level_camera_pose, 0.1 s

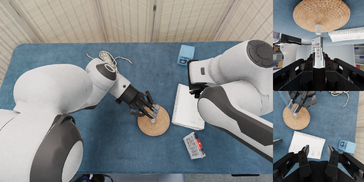R 211 635 302, -16 96 24, -3 -24 97, 52. L 60 753 222, 77 36 -53, 56 2 83, 19. Camera 867, -1 92 40, 100 1 0
R553659326484596524497476597052 L515688305577536447556502583019

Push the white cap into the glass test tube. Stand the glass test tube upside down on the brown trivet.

R553659326485596524497475597052 L515691306577537448556501583000
